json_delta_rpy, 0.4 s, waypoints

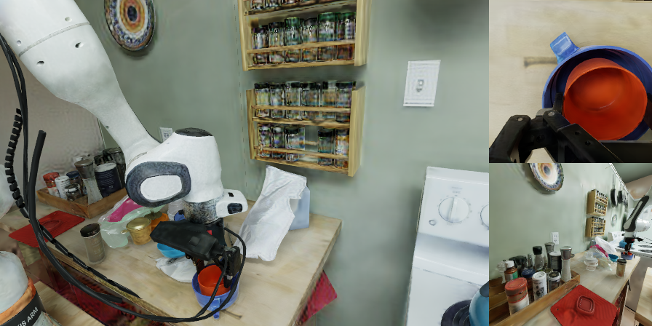R 308 -238 52, 0 0 -100, -1 100 0, 73. Camera -82 -608 527, 78 52 -35, 53 -84 -8

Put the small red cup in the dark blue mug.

{"arm": {"position": {"x": 2.4, "y": -2.1, "z": 1.0}, "grip": 0.37}}
